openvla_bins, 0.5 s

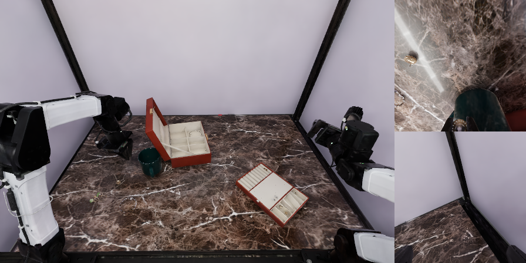R 466 -11 675, 31 -47 83, 90 41 -10, 96. L -275 97 753, 18 77 61, 27 -63 73, 15. Camera 652, 0 -76 -65

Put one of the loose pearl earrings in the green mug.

128 128 128 128 128 128 255 160 102 125 125 128 67 27
